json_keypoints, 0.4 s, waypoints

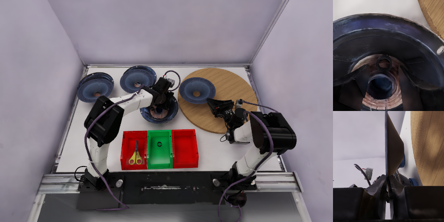R 382 -223 130, 93 35 -10, -9 -5 -99, 2. L 407 25 55, 53 -21 -82, -40 -92 -2, 45. Camera -112 10 856, 51 -1 -86, -1 -100 0
{"right": {"points": [270.8, -265.7, 142.1, 383.4, -222.7, 141.1, 381.5, -223.9, 119.3]}, "left": {"points": [342.9, 49.8, 153.8, 393.9, -5.2, 54.7, 419.6, 54.4, 56.1]}}

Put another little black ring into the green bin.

{"right": {"points": [271.4, -267.0, 143.1, 383.4, -222.8, 141.2, 381.7, -224.0, 121.2]}, "left": {"points": [349.9, 50.2, 154.4, 400.3, -8.4, 57.1, 426.7, 50.6, 56.6]}}
